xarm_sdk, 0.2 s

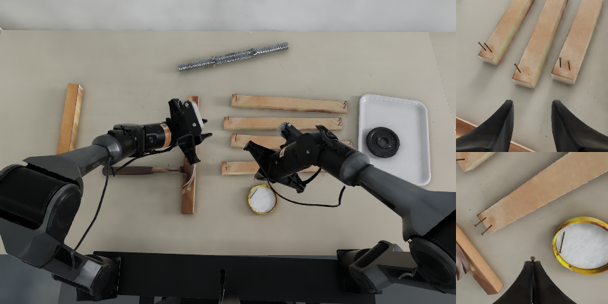R 215 -80 105, 4 38 -92, -54 -77 -34, 0. L 343 59 95, 39 -63 -67, -92 -32 -24, 32. Camera 1 4 851, 34 -1 -94, -2 -100 0
right.set_servo_cartesian([215.3, -79.7, 104.7, -159.6, 10.0, -31.3])
right.set_gripper_position(3)
left.set_servo_cartesian([342.6, 59.2, 95.5, -160.6, -44.9, -84.7])
left.set_gripper_position(252)

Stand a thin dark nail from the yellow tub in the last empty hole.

right.set_servo_cartesian([227.7, -79.9, 116.6, -155.3, -0.7, -24.5])
right.set_gripper_position(0)
left.set_servo_cartesian([329.3, 71.7, 97.1, -155.9, -39.7, -85.6])
left.set_gripper_position(254)
